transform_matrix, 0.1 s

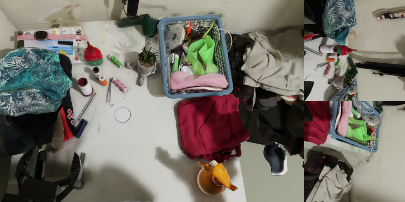R 361 -341 159, 77 21 -60, 25 -97 -1, 94. L 265 228 170, 95 -16 -26, -17 -99 0, 94. Camera 151 15 855, 32 -3 -95, -2 -100 3
right matrix: 0.582 0.251 0.773 0.361 0.139 -0.968 0.210 -0.341 0.801 -0.015 -0.599 0.159; gripper: 0.094
left matrix: 0.255 -0.167 0.952 0.265 -0.043 -0.986 -0.162 0.228 0.966 0.000 -0.259 0.170; gripper: 0.094

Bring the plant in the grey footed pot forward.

left matrix: 0.260 -0.284 0.923 0.271 -0.069 -0.959 -0.276 0.232 0.963 0.009 -0.269 0.188
